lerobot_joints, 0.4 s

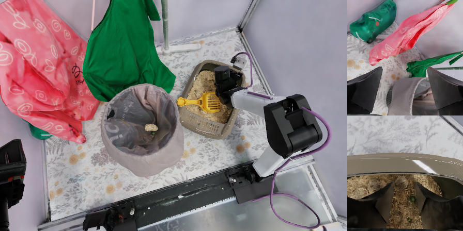R joints 4 112 56 12 40 30, 448 -364 37, 61 -60 -53, -69 -73 3, 41. L joints -5 49 82 -52 -24 -48, 241 334 415, 89 35 -30, 46 -65 61, 87. Camera 144 -1 767, 26 -7 -96, -27 -96 0
{"right_j1.pos": 4.3, "right_j2.pos": 112.3, "right_j3.pos": 56.2, "right_j4.pos": 12.0, "right_j5.pos": 39.9, "right_j6.pos": 29.9, "right_grip.pos": 47, "left_j1.pos": -5.3, "left_j2.pos": 49.5, "left_j3.pos": 82.0, "left_j4.pos": -52.0, "left_j5.pos": -24.1, "left_j6.pos": -48.5, "left_grip.pos": 100}

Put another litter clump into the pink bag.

{"right_j1.pos": 3.7, "right_j2.pos": 114.4, "right_j3.pos": 56.0, "right_j4.pos": 14.5, "right_j5.pos": 37.3, "right_j6.pos": 29.6, "right_grip.pos": 46, "left_j1.pos": -5.3, "left_j2.pos": 49.5, "left_j3.pos": 82.0, "left_j4.pos": -52.0, "left_j5.pos": -24.1, "left_j6.pos": -48.5, "left_grip.pos": 100}
